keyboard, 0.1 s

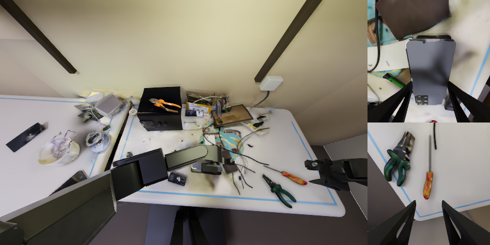R 588 548 42, -3 100 1, 37 0 93, 54. L 124 599 106, 1 100 2, -12 2 -99, 71. Base. Camera 662, 1 87 50, 100 -1 0

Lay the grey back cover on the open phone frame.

L> a2 f11 s2 k1 q1 j1 x7
